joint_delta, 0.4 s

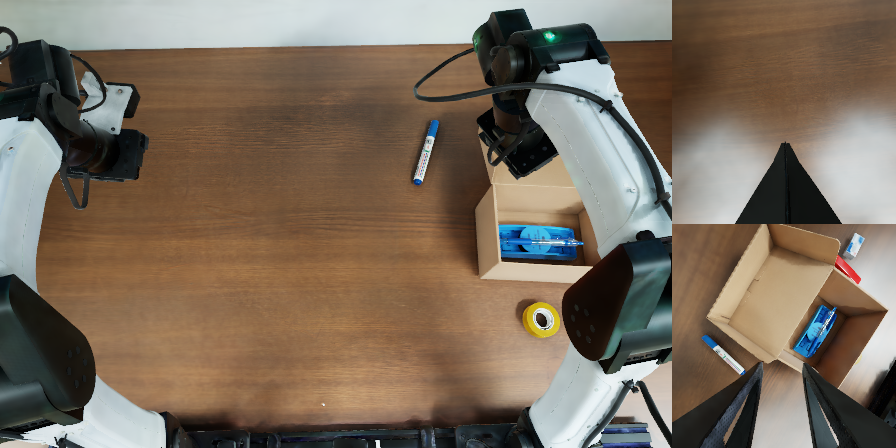R joints 8 115 107 -81 21 70, 397 -250 183, 8 -35 -93, -89 -45 9, 42. L joints 13 105 89 -56 6 18, 411 324 163, 31 -4 -95, -11 -99 1, 0. Camera 70 29 791, 35 -2 -94, -2 -100 1

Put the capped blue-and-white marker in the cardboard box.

R539615713512373191516
